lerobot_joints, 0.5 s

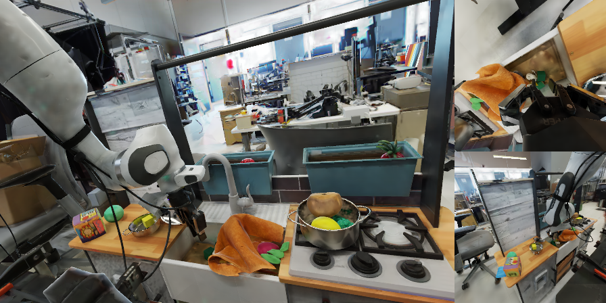R joints 13 64 -14 -96 9 158 24, 627 -35 116, 1 -15 -99, 44 89 -13, 41. Camera 188 -407 537, 85 42 -31, 38 -90 -20
{"j1.pos": 12.6, "j2.pos": 63.9, "j3.pos": -14.0, "j4.pos": -95.5, "j5.pos": 8.9, "j6.pos": 158.1, "j7.pos": 24.2, "grip.pos": 46}

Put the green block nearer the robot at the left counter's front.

{"j1.pos": 11.0, "j2.pos": 66.2, "j3.pos": -12.2, "j4.pos": -92.5, "j5.pos": 7.6, "j6.pos": 159.7, "j7.pos": 24.3, "grip.pos": 47}
